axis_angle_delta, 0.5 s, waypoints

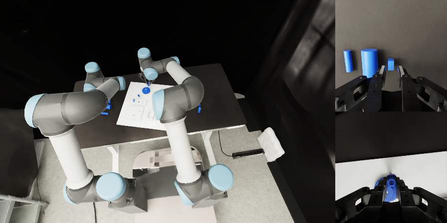R 732 88 72, 8 2 -100, -32 -95 -5, 14. L 624 380 64, 0 0 -100, 98 -22 0, 22. Camera -170 -14 1076, 53 -2 -85, -7 -100 -2

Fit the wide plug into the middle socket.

right position: 0.1 0.3 -0.9; rotation: 0.21 -0.97 -0.16 0.3; gripper: 0.0
left position: 0.0 0.2 0.0; rotation: -0.01 0.06 1.00 0.3; gripper: 2.2
